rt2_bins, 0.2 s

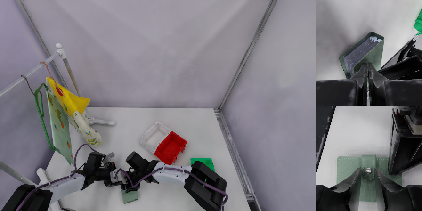R 147 102 55, -27 72 -63, 95 29 -8, 20. L 187 123 40, 21 -73 -65, 16 -63 76, 0. Camera -59 -36 893, 68 -3 -73, -1 -100 3

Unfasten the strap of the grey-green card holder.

0 128 131 130 117 124 129 255 128 128 128 128 129 128 255
